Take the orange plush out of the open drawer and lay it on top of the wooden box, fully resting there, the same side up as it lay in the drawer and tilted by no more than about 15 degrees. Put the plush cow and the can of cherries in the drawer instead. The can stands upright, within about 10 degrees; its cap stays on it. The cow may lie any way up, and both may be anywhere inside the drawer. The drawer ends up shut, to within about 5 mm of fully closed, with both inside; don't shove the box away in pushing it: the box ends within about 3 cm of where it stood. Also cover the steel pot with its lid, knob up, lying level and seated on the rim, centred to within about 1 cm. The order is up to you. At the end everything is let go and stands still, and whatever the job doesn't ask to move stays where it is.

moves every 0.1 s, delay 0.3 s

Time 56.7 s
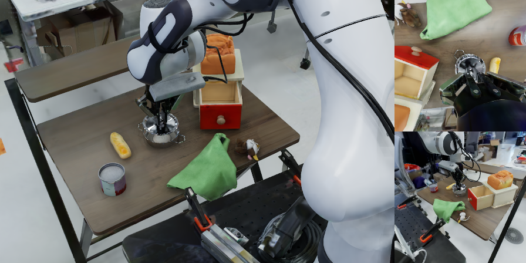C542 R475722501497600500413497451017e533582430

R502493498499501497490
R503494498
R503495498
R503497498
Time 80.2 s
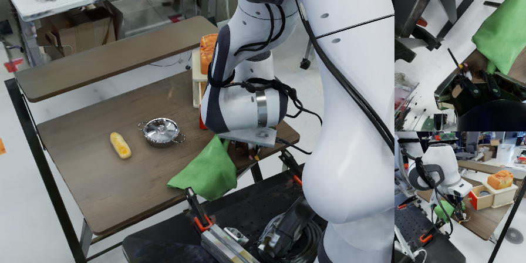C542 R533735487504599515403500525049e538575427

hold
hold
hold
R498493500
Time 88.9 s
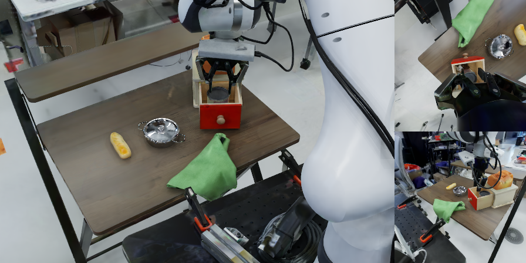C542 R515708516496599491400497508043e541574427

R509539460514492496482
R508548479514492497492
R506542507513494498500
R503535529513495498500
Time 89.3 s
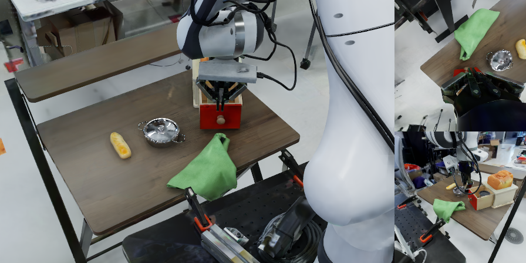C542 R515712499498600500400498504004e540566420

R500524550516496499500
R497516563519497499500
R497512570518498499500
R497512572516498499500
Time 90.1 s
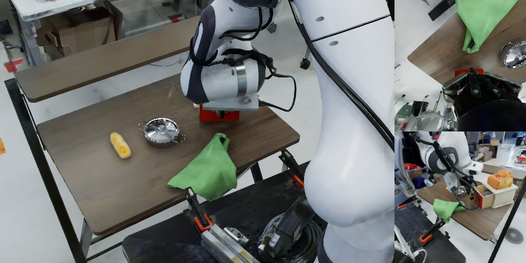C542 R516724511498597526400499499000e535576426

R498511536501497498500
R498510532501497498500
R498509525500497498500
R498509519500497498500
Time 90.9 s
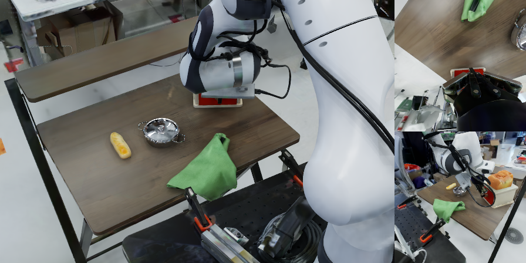C542 R515725528498595531400498499000e534584432

R499507510
R500505508
R500503505
R500500503
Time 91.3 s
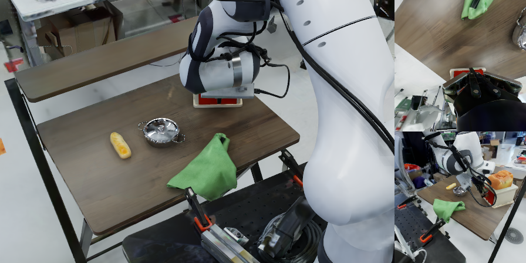C542 R515726529498595531400499498000e534585432

R500498502
R500497501
R500497500
R500497499
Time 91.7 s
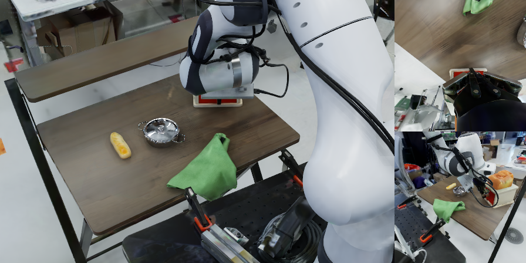C542 R515728530499595531400500496000e534587433

R500497499
R500497499
R500498499
R500498499
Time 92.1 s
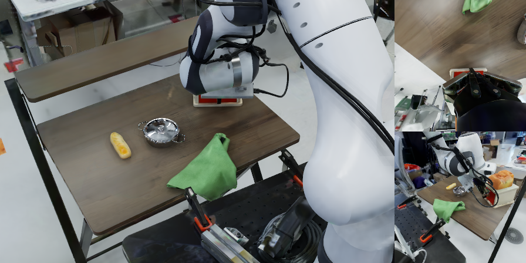C542 R515728531499595531400500497000e534587433

R500498499
R500498499
R500498499
R500498499
R500498498
R500499498
R500499498
R500500497
R500500497
R500499492
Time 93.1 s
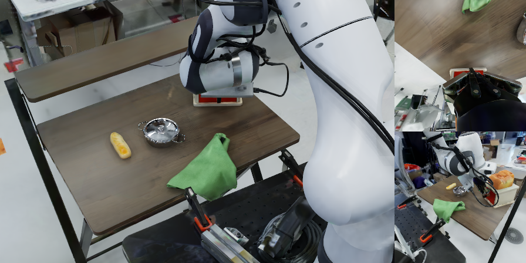C542 R515727531499595531400500497000e534587433

R501497486
R501489474498500500540
R502480465498500500540
R502464460497500500540
R502450458496500500540
R502444459495500500540
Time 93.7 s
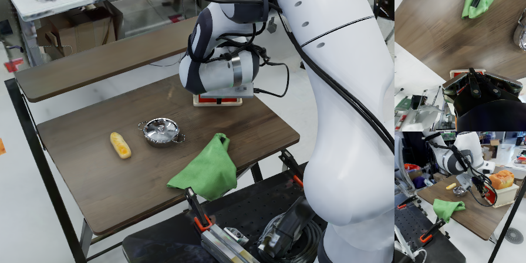C542 R515726528499595530400500497007e534584431

R503444459494500500540
R504456465495500500540
R504468471496500500537
R504484480497500500528
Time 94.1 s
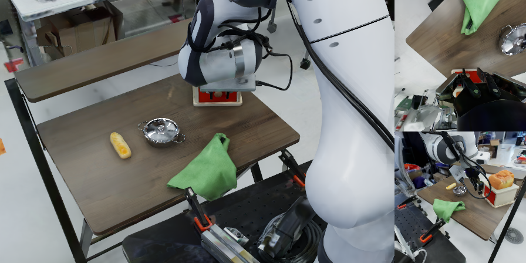C542 R515713519500596528400500497045e535573423

R503495487497500500519
R502501492498500499509
R501503496
R500503497
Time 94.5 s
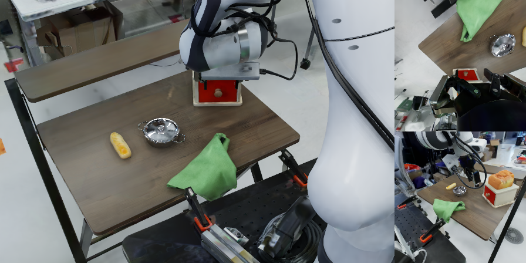C542 R515702512499597526400500497083e538563415

R500502498
R500502499
hold
hold
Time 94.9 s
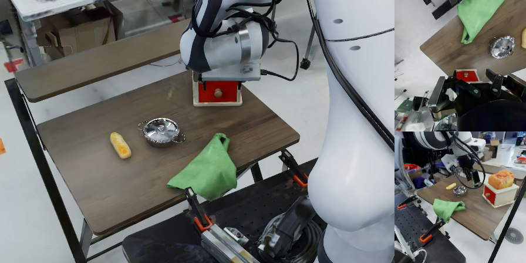C542 R516702511499597525400500497088e538562414

hold
hold
hold
hold
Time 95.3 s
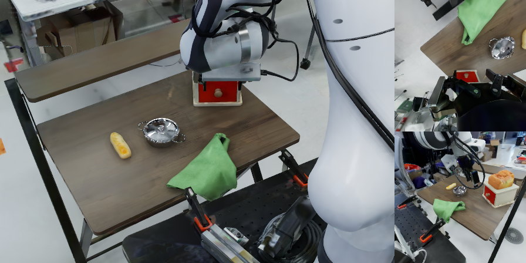C542 R516703510500597524400501497088e538562414

hold
hold
hold
hold
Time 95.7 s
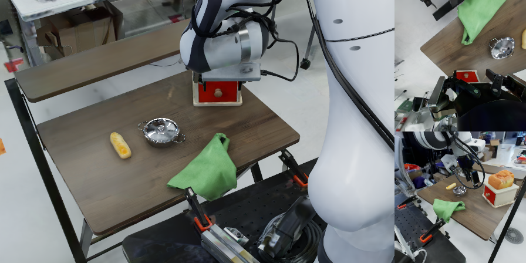C542 R516703510500597524400501497088e538562414

hold
hold
hold
hold
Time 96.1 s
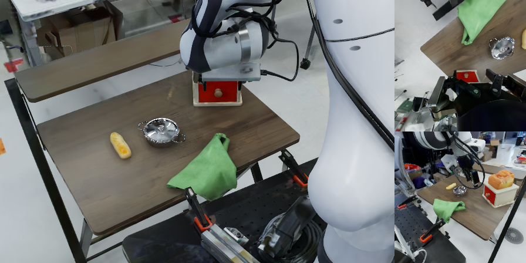C542 R516703511500597524400501497088e538562414

hold
hold
hold
hold
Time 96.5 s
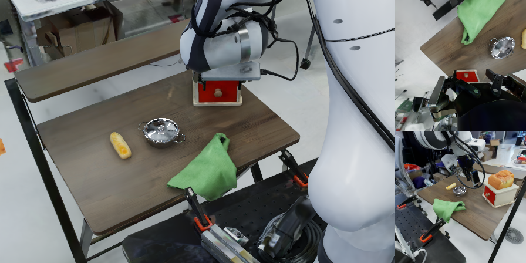C542 R516702511500597524400501497088e538562414

done
